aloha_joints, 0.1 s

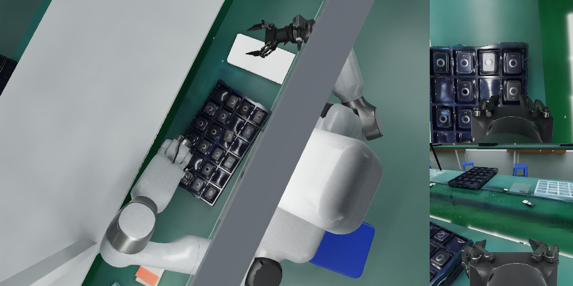R joints 83 -73 -87 115 5 -30 -78, 299 -452 202, 75 32 -58, 37 -93 -3, 89. L joints 126 84 -64 -110 93 -34 -10, 342 29 123, 0 0 -100, 99 -11 0, 46. Camera 208 25 1480, 3 -6 -100, -90 -43 0
[2.198, 1.465, -1.124, -1.920, 1.623, -0.592, -0.170, 0.51, 1.455, -1.280, -1.511, 2.009, 0.088, -0.530, -1.362, 1.00]

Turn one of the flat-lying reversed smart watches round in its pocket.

[2.221, 1.453, -1.134, -1.899, 1.640, -0.606, -0.177, 0.49, 1.455, -1.280, -1.511, 2.009, 0.088, -0.530, -1.362, 1.00]
